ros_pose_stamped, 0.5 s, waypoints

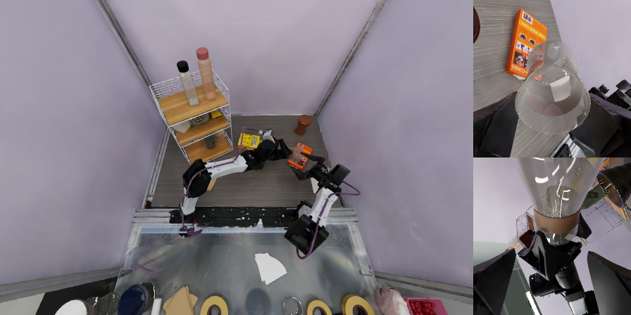R 236 -283 212, 82 51 -25, -49 42 -77, 86. L 293 -217 202, 59 -72 -35, -31 -61 73, 72. Camera -155 16 951, 49 2 -87, 0 -100 -2
right_pose: {position: {x: 0.2359, y: -0.2829, z: 0.2117}, orientation: {x: -0.529, y: 0.586, z: -0.108, w: 0.604}}
right_gripper: {position: 0.0861}
left_pose: {position: {x: 0.2934, y: -0.2173, z: 0.2019}, orientation: {x: 0.822, y: 0.005, z: 0.357, w: 0.443}}
left_gripper: {position: 0.0716}

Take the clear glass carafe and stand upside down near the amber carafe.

right_pose: {position: {x: 0.2807, y: -0.2682, z: 0.1958}, orientation: {x: -0.525, y: 0.577, z: -0.136, w: 0.610}}
right_gripper: {position: 0.0860}
left_gripper: {position: 0.0309}
